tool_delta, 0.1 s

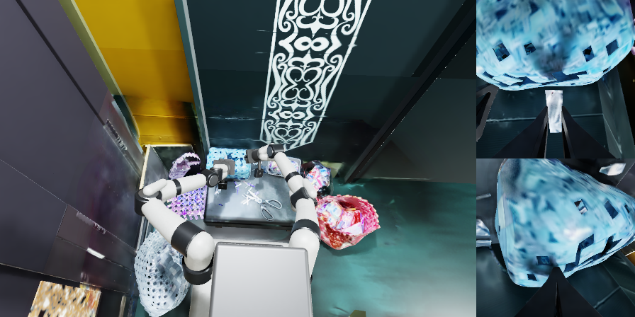R 39 1228 724, -56 77 30, -82 -45 -36, 0. L -62 1182 674, 2 68 73, -100 -5 7, 14. Camera 1340, 0 86 51, 100 0 0

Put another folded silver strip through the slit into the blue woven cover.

R500500500 L484501511497477495495
